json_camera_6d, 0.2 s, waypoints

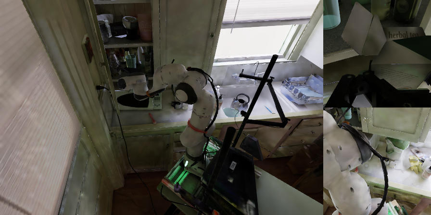R -160 -219 1410, 26 -21 94, 96 16 -23, 73. Camera 1197, 0 -73 -69
{"arm": {"position": [-0.160, -0.219, 1.410], "rotation": [0.103, -0.965, -0.241, 0.960, 0.160, -0.229], "gripper": 0.073}}

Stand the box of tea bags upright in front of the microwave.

{"arm": {"position": [-0.168, -0.149, 1.424], "rotation": [0.055, -0.969, -0.243, 0.994, 0.075, -0.076], "gripper": 0.034}}
